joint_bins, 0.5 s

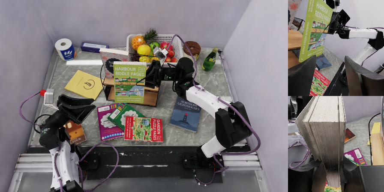R joints 26 89 58 41 -66 31, 276 4 316, -4 100 8, 93 6 -36, 22. L joints 24 31 12 77 67 -92, 158 195 334, 57 -75 34, -77 -33 55, 55. Camera -185 2 969, 51 -2 -86, -1 -100 2

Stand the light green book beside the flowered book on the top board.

110 120 129 101 129 78 0 129 122 133 87 130 161 158
